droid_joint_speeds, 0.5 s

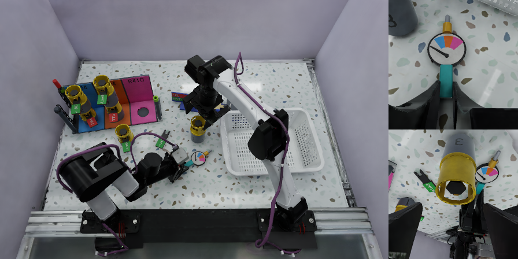R joints 37 132 136 -90 0 84, 335 0 154, 5 6 -100, -73 -68 -7, 84. L joints -46 95 9 64 10 4, 207 48 19, 50 -78 -38, -84 -55 1, 18. Camera -165 19 967, 49 -1 -87, -1 -100 0

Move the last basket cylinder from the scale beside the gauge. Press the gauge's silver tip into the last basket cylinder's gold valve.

[-0.02, 0.00, -0.28, 0.18, 0.00, 0.04, 0.00, -0.09, -0.52, -0.02, -0.48, -0.11, -0.05, 1.00]
